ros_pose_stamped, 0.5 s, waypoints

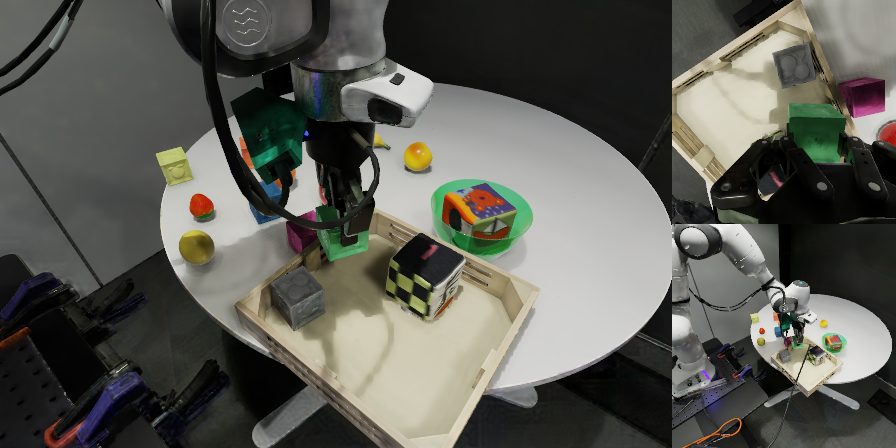R 493 -197 131, 2 2 -100, 51 86 3, 48. Camera 210 -436 461, 56 50 -66, 64 -77 -2
pose: {position: {x: 0.4927, y: -0.1967, z: 0.1312}, orientation: {x: 0.262, y: 0.965, z: 0.011, w: 0.008}}
gripper: {position: 0.0483}

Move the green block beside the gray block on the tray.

pose: {position: {x: 0.5002, y: -0.1972, z: 0.0931}, orientation: {x: 0.234, y: 0.972, z: 0.000, w: -0.003}}
gripper: {position: 0.0090}
